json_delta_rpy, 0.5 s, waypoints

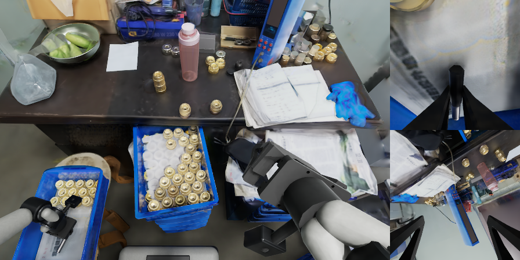R 275 -263 287, 77 -2 -63, 33 86 38, 89. L 235 364 -296, -15 4 -99, -29 -96 0, 16. Camera 139 -118 619, 52 -1 -86, -1 -100 1

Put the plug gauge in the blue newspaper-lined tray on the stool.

{"left": {"position": {"x": -2.0, "y": -0.5, "z": -1.1}, "rotation": {"roll": -0.1, "pitch": 0.5, "yaw": 0.0}, "grip": 0.00}}
